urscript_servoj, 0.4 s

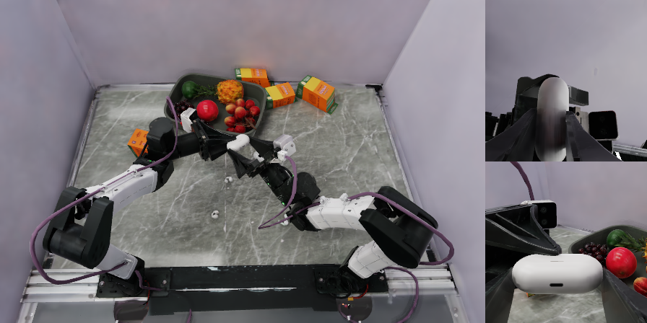R joints 48 86 30 77 9 4, 292 0 267, 71 60 36, 67 -73 -12, 68. L joints -22 86 46 33 46 -98, 314 30 258, 39 -92 -7, 22 2 97, 23. Camera -191 15 961, 53 -2 -85, -2 -100 1
servoj([0.8393, 1.5015, 0.5186, 1.3426, 0.1531, 0.0747]) # right
rq_move(55) # right
servoj([-0.3808, 1.4958, 0.8013, 0.5771, 0.7968, -1.7041]) # left
rq_move(188) # left

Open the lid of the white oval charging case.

servoj([0.8470, 1.4986, 0.5196, 1.3340, 0.1669, 0.0738]) # right
rq_move(175) # right
servoj([-0.3787, 1.4763, 0.8687, 0.4277, 0.7984, -1.5306]) # left
rq_move(208) # left
